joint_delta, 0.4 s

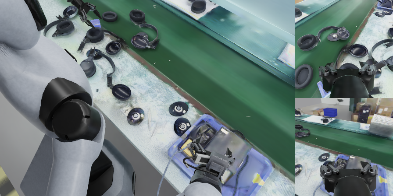R joints -132 50 110 121 50 -34 -55, 296 -461 250, 76 28 -59, 37 -93 3, 90. L joints 137 10 -82 -72 -55 0 62, 475 440 110, 29 -60 -75, -87 -49 5, 90. Camera -58 -512 971, 38 39 -84, 72 -70 0

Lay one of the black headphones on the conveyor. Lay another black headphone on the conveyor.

L498654582635493418531500
